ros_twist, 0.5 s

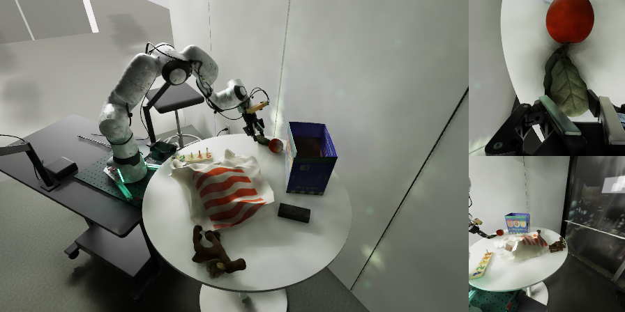R 449 534 22, 57 -17 -81, -28 -96 0, 55. Camera 941 -609 857, -39 68 -62, 87 50 0

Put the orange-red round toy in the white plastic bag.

twist: {linear: {x: -0.003, y: -0.006, z: 0.057}, angular: {x: 0.01, y: 0.04, z: -0.01}}
gripper: {position: 0.016}
